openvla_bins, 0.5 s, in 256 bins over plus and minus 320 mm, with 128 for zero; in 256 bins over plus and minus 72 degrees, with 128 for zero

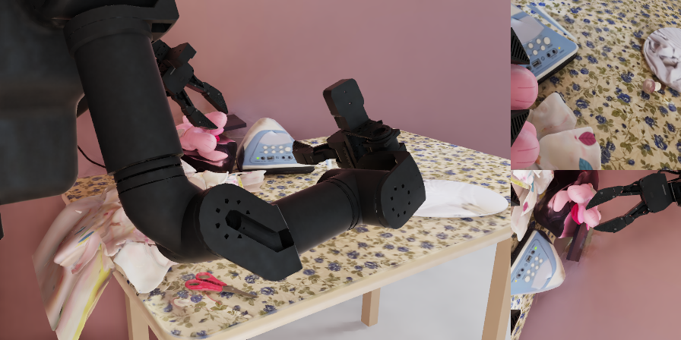R 119 -71 1001, -36 -18 92, 83 -52 22, 93. L -92 -126 1237, 66 59 47, -49 80 -34, 43. Camera 455, 0 -95 -32

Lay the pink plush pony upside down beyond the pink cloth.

128 128 128 128 128 128 217 129 114 122 130 131 121 0
